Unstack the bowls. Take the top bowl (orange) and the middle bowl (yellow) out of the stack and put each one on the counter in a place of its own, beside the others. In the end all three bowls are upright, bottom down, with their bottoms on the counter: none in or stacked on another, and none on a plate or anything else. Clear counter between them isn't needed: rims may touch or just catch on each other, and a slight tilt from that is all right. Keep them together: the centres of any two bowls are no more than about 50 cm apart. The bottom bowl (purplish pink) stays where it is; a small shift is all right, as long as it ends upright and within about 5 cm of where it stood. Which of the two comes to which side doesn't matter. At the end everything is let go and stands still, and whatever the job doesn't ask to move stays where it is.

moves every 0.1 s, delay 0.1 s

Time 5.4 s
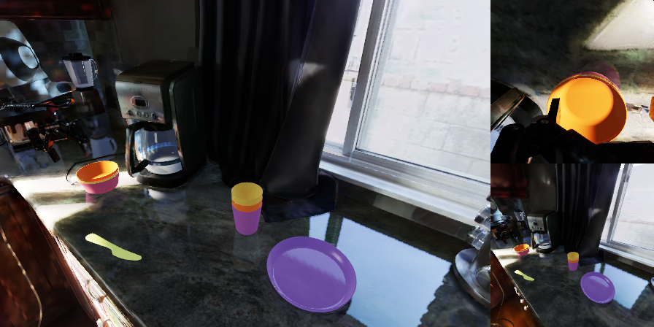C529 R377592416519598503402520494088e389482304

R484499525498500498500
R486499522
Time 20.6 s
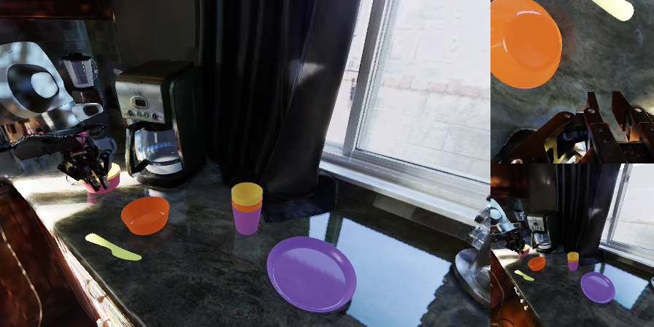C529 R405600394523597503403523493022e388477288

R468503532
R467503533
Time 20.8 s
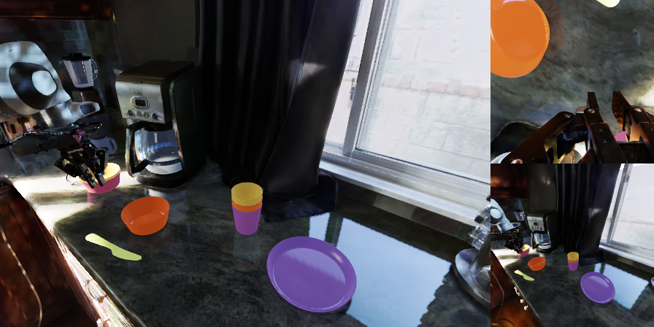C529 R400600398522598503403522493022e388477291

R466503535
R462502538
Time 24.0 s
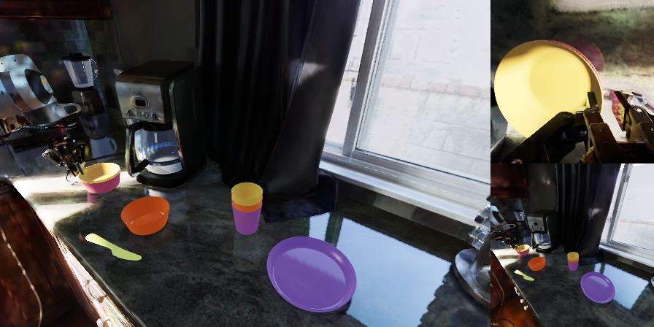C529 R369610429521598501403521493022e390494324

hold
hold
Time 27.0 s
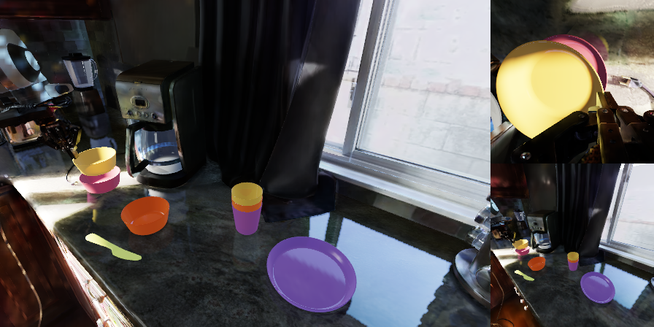C529 R369595428523597504403523494002e389489317

R498500501497500502498
R498500501497500502498
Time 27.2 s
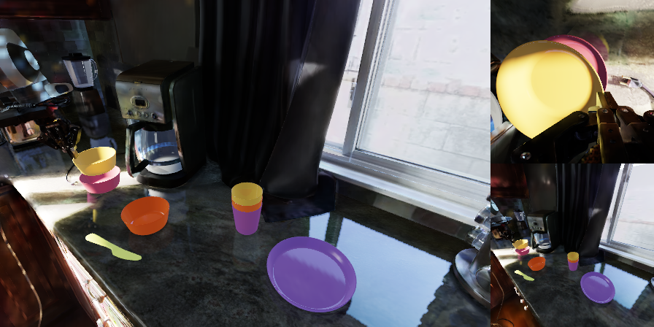C529 R369595428523597504403523493002e389489317

R498500503497500502498
R498500504
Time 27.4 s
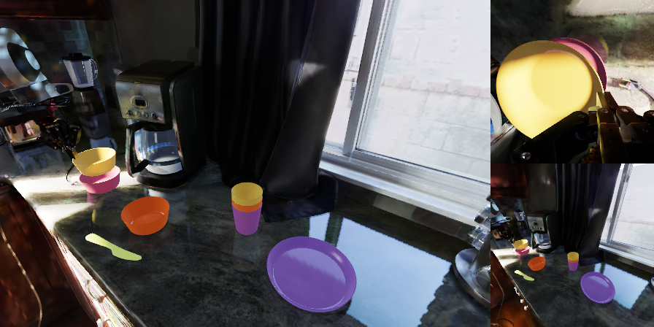C529 R369595427523597503403523493002e389489317

R498501504
R498503504
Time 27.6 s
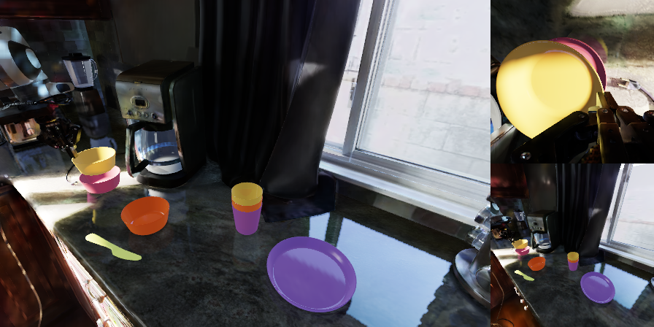C529 R369594428522598502403522493002e389489318

R498503502
R499502501
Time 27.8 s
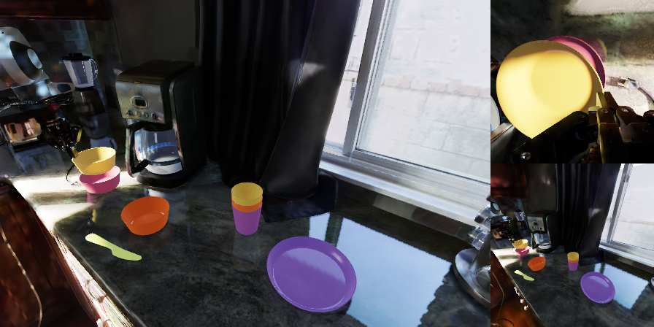C529 R369595428521598501403521493002e389490319

hold
hold
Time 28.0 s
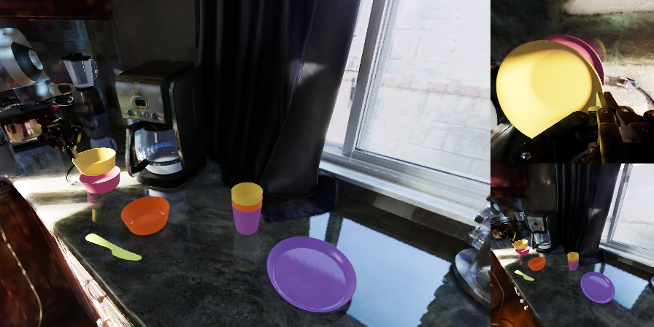C529 R369596429521598501402521493002e389490319

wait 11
R504499489
R506499479
R512499465
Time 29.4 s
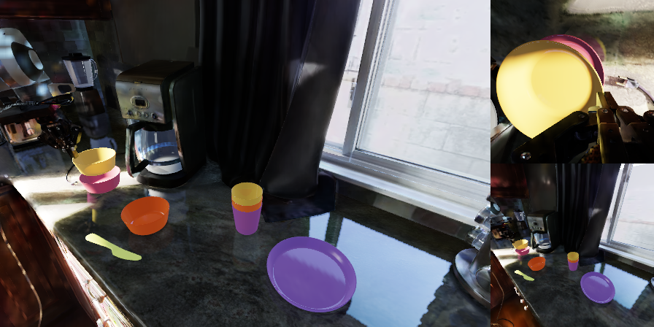C529 R369595428521598501403521493002e389490319

R516499455
R518499452
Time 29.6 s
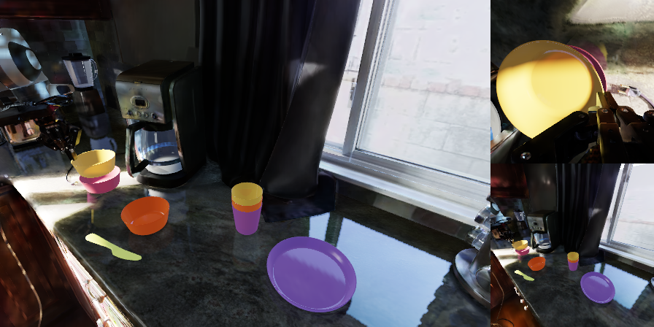C529 R370595424522598500403522493002e389488316

R524500451
R528500452
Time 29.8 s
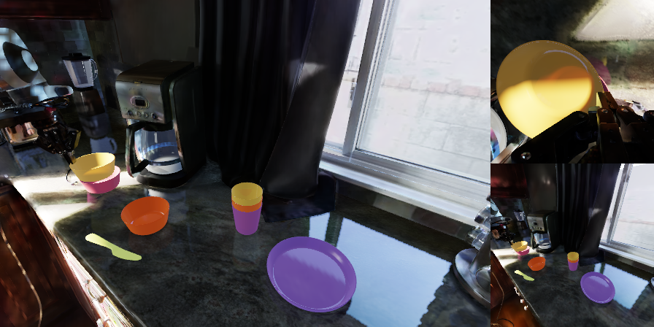C529 R373595418522598499403522493002e389485311

R531500453503499501498
R524500466503499501498
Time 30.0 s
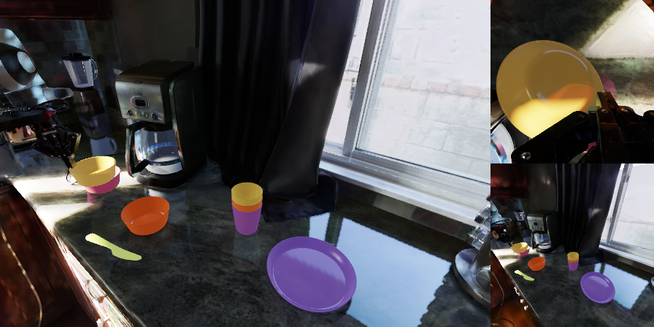C529 R377595412522598499403522493002e389482305

R524508470503500501498
R524516474503500501498
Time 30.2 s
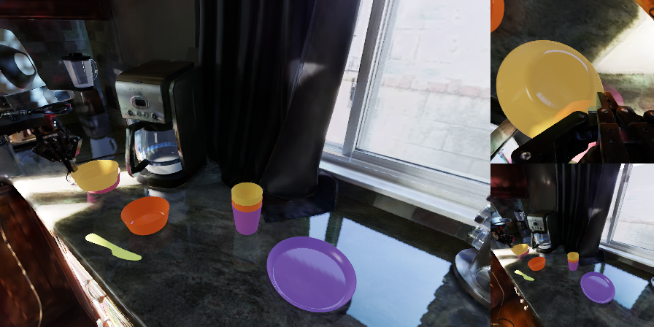C529 R381595406522597499403522493002e388480300

R524521476503499502498
R519525482502499502498
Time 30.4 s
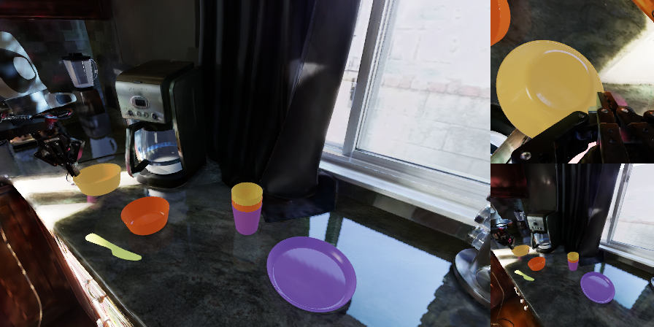C529 R384597403523597499403522493002e388479297

R513525488502499502498
R507522494
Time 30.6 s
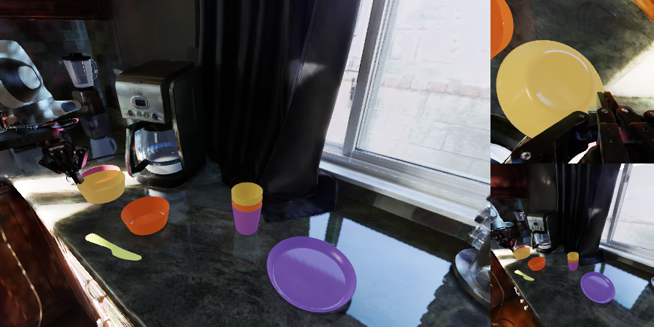C529 R387601400522598499403522493002e388479296

R504520498503499501498
R504518501
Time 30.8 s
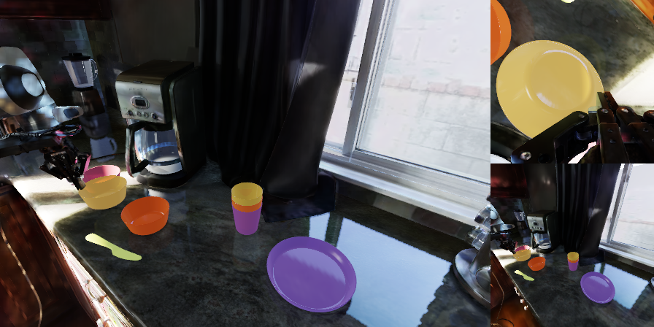C529 R388604398521598499403521493002e388479296

R504516503
R504515504
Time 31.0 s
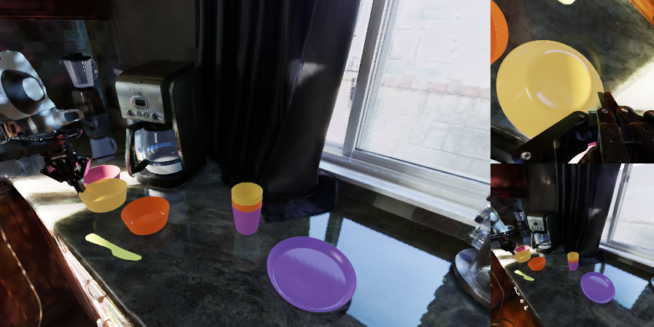C529 R388606397521598499403521492002e389479296

R503515505
R502515505
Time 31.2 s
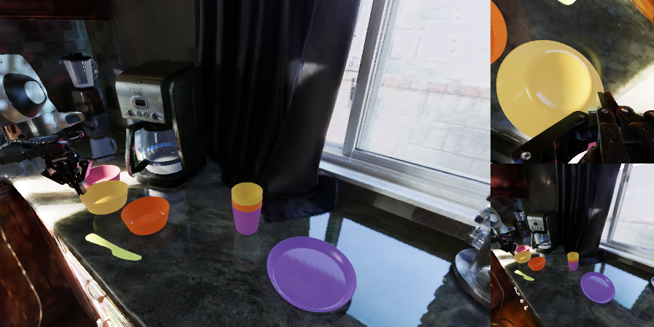C529 R388607397521598500403521492002e389479297

R502515505
R502514505
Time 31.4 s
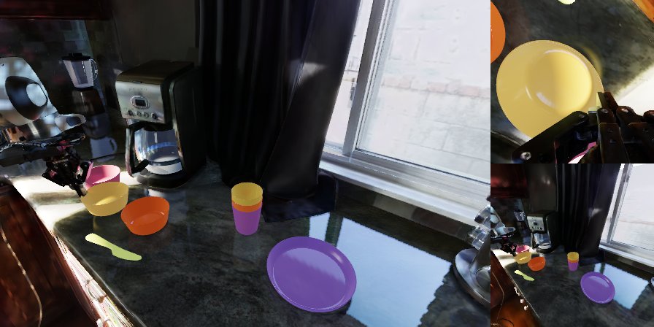C529 R388609397521598500403521492002e389479298

R502511505
R502508505
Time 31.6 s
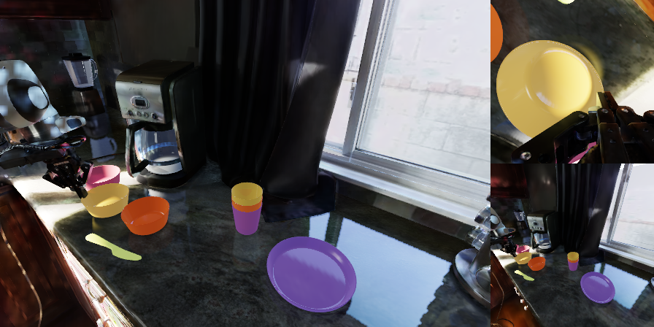C529 R388610397521598500403521491002e389480299

R502506506
R502505506
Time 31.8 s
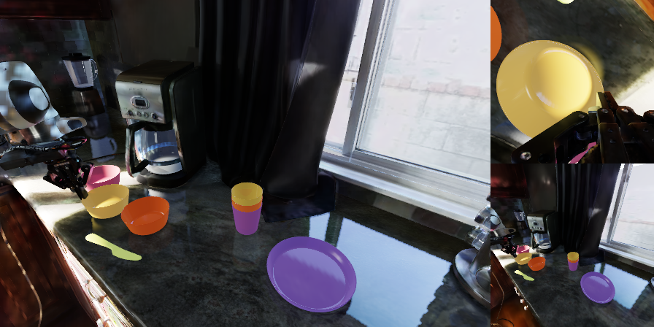C529 R388610397521598500403521492002e390480299

R501505504
R501504502
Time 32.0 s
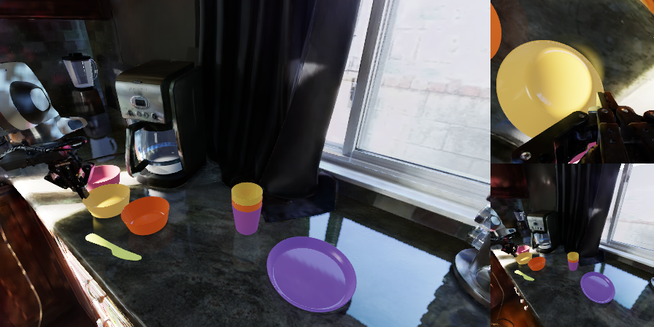C529 R389611398521598501403521492002e390480299

R500502501
hold
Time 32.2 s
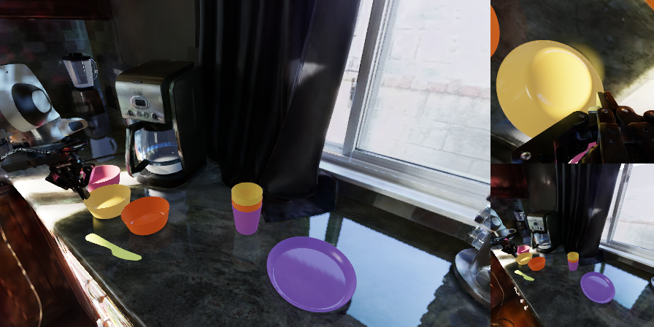C529 R389611398521598502403521493002e390480300

R500500500500500500534
R500500500500500500534
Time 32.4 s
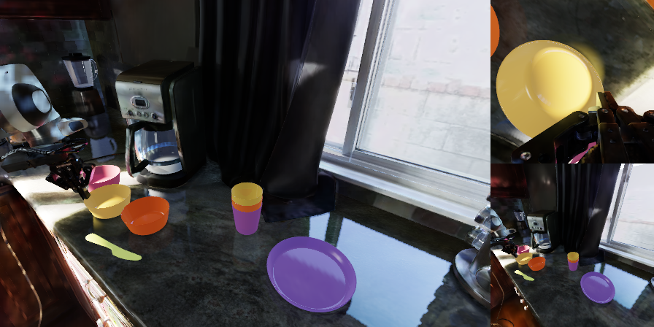C529 R389611398521598502403521493003e390480300

R500500500500500500531
R500499500500500500521
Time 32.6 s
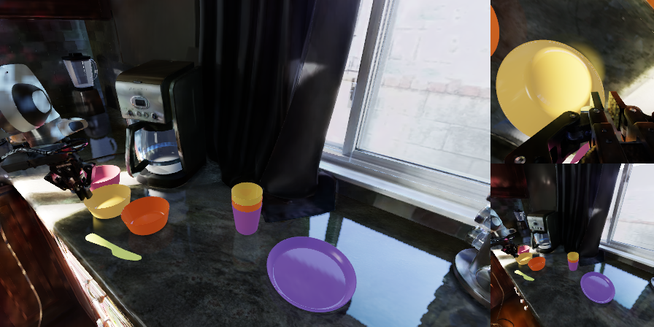C529 R389612399521598502403521493019e390480300

R498489499500500500511
R495479499
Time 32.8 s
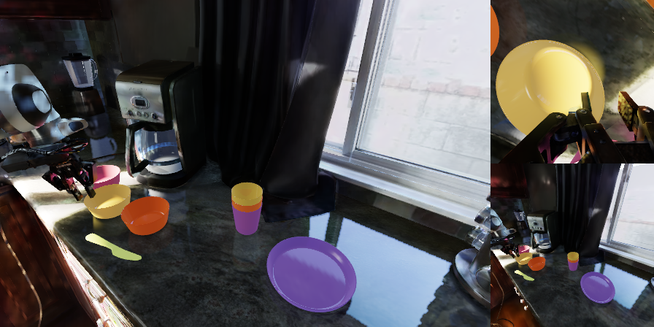C529 R389612399521598502403521493035e390480300

R491460499
R487442498
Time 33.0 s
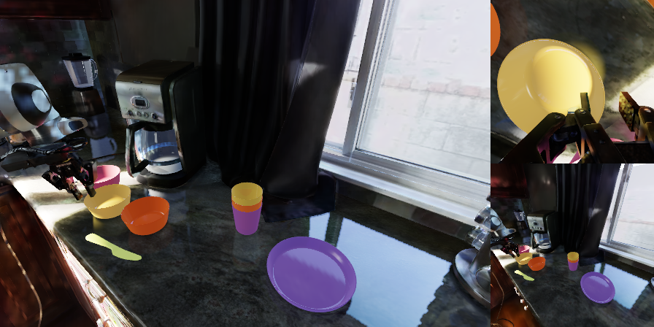C529 R389610399521598503403521493036e390480299

R486440496
R485444494
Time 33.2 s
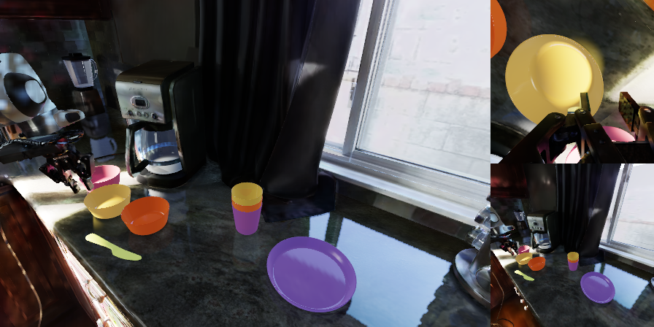C529 R388604400521598503403522494036e388479296

R488462493
R490478493497498501500
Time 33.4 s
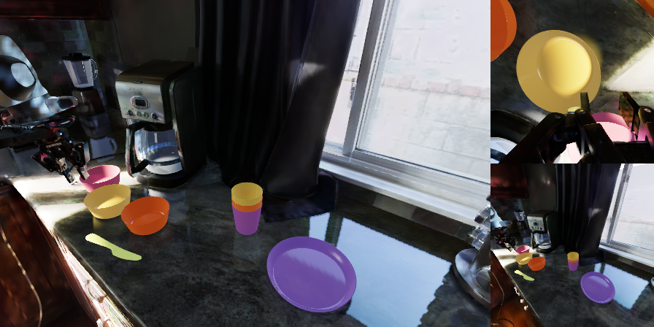C529 R387596400522597504403522495036e387477291

R492489493496498502500
R493494494496499502500
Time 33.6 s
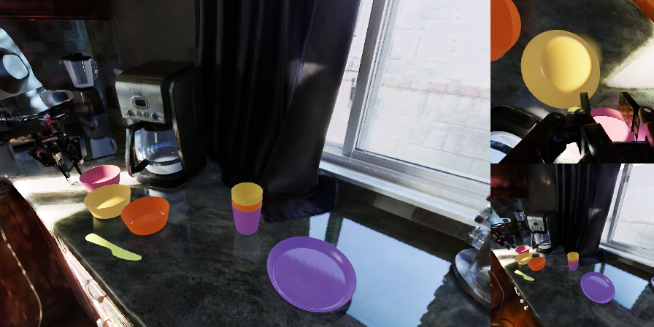C529 R386593399523597504403523495036e386477289

R493495495497499502500
R493494496497499502500
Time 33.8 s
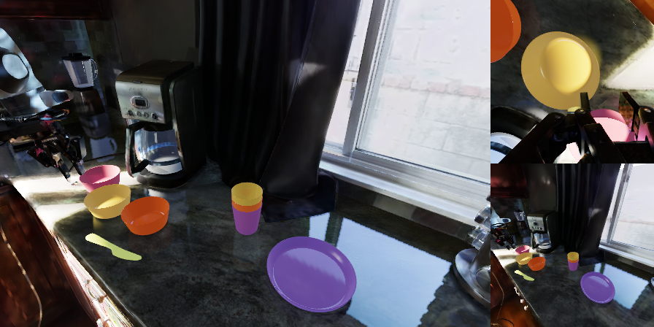C529 R386593399523597504403523495036e386477289

R494494497498499502500
R495495498
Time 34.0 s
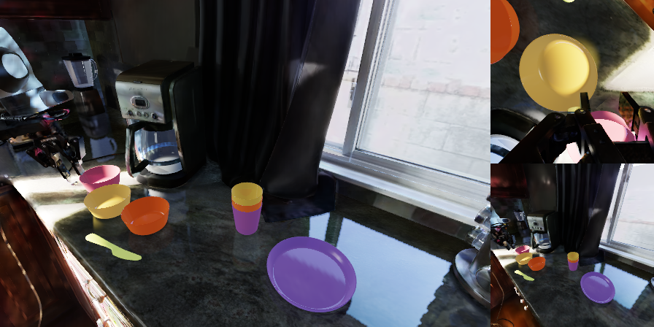C529 R386593398522598502403522494036e386477289

R497496499
R499498499
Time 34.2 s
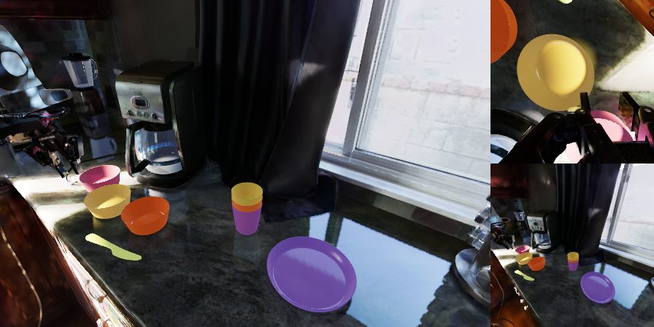C529 R385592398521598502402521493036e386477289

hold
hold
